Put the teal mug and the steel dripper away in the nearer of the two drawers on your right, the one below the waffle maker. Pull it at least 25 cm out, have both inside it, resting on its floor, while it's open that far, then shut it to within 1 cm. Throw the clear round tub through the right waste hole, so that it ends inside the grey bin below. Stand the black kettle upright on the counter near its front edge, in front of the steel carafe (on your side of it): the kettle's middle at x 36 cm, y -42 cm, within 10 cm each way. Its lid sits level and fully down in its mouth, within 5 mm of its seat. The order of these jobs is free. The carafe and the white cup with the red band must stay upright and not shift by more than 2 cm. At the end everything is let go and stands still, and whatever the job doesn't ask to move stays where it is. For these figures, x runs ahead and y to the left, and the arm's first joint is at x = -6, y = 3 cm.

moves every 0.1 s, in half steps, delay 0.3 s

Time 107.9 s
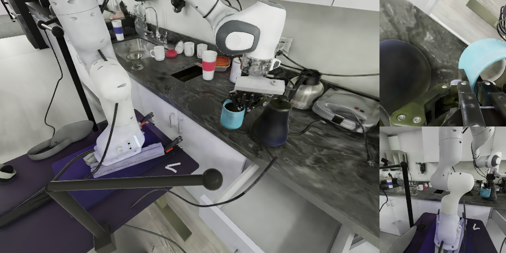C542 R552606383498600500402498520010e446490389

R527506424
R529512420498504501490
R531516419
R534520410498504501490
R529518423
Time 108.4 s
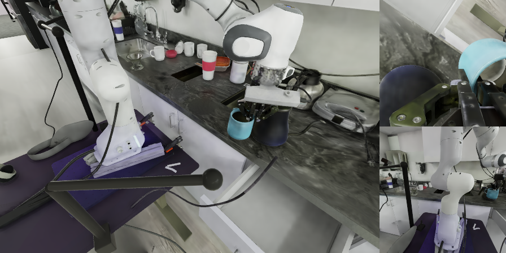C542 R557607369498600500403498522010e451491391

R529524420497504500490
R528530419
R532536411497504500490
R528532422
R529542423496504501490
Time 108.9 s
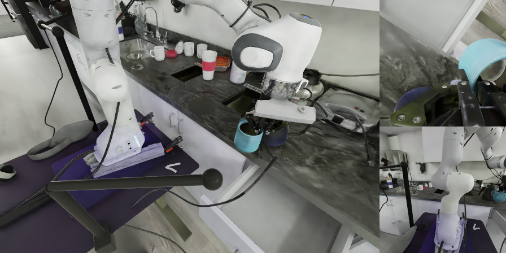C542 R561610357499600501403498524010e460494393

R530552425496504498490
R532562421496504498490
R529554433496504498490
R528562436496504498490
R529570440495504496490
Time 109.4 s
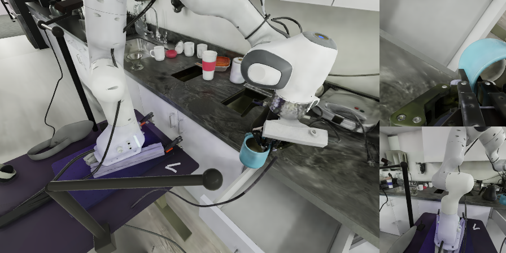C542 R565616344498600502404498527010e471499394

R529580440495504496490
R523566449495502496490
R521572453495502496490
R522576458495502496490
R520586459497502495490
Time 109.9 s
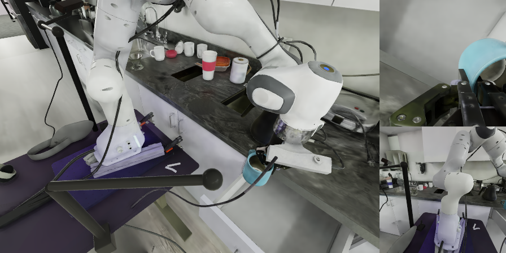C542 R568628335498600502404498529010e482506393

R518570463495502496490
R515576465495502496490
R515578470495502496490
R515584472497500495490
R513570474497500495490
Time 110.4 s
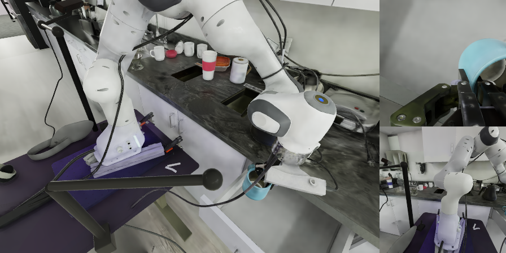C542 R569643331498600502404497529010e491514391

R511564475495500496490
R511554477495502496490
R511546480495502493490
R511532480495500493490
R509526481497500495490
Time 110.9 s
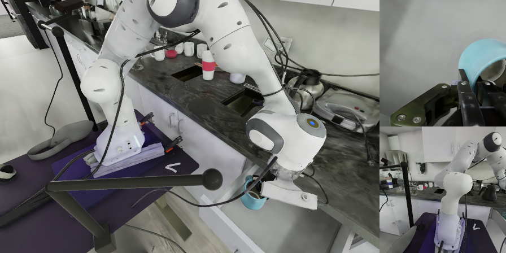C542 R570657329497600502404497529010e497522389

R508520480497500495490
R509518481497502495490
R507512483494502495490
R507512483494502495490
R506514484495500496490
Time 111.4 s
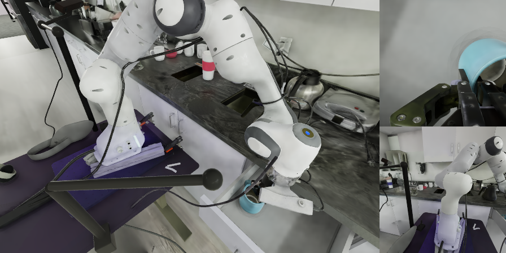C542 R570664329498600502404497529010e500526387

R506516484497500495490
R506518484497502495490
R506512481497502495490
R506506481495502496490
R504502482495500496490
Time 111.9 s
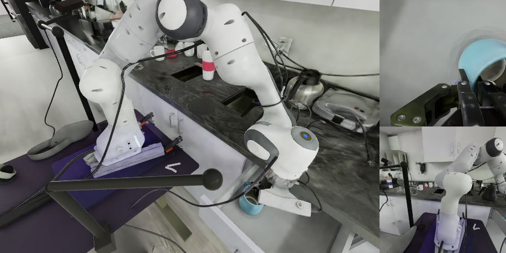C542 R570667329498600502404497529010e501527387

R504502482495500496490
R503502483495500496490
R503502483495500496490
R501502484
R500502490
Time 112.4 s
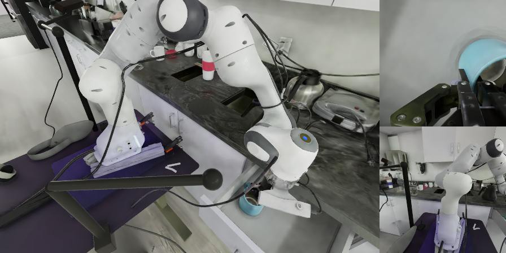C542 R571667329498600502405498530010e501528386

R498502494
R498502497
hold
hold
R497502500500500500517
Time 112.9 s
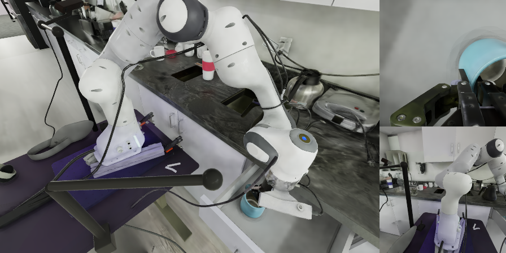C542 R571667327499600500405499530010e501529386

R497502500500500500517
R497488500500500500529
R497472502500500500521
R494430512501502502512
R488390518
R467382540506506508500
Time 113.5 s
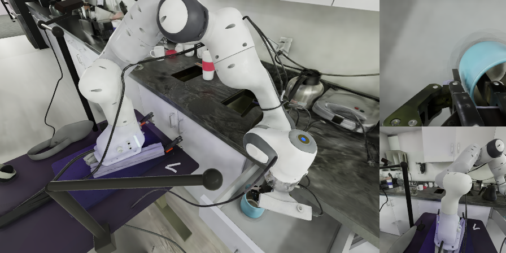C542 R571668326500600499404500530031e501528386

R441390566508510514500
R422410584510512517500
R412428594509514520500
R408438595509514520500
R405440591509514520500
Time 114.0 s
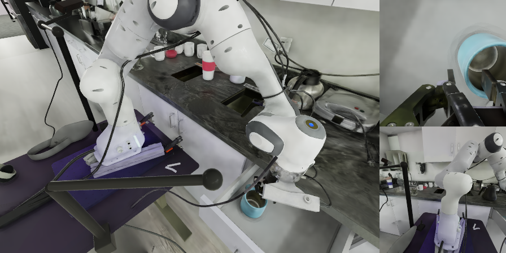C542 R571655329500600500405500530039e497521388

R422448570507512517500
R422448570507512517500
R420448571508514519500
R413446578509514520500
R425450568507512517500
